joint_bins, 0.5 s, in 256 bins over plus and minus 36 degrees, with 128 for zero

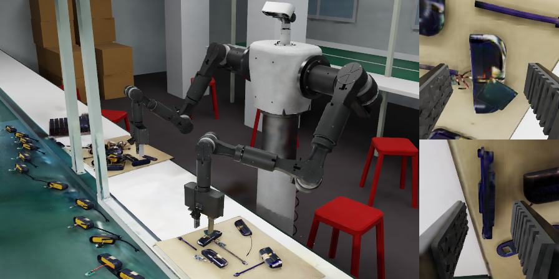R joints -71 71 99 -107 19 128 2, 475 -446 68, -1 0 -100, -11 -99 0, 31. L joints -132 -79 142 -81 -38 100 -65, 596 287 66, 1 -1 -100, 28 -96 1, 53. Camera 1337 1414 872, -53 -78 -34, -83 56 0

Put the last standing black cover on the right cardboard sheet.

done
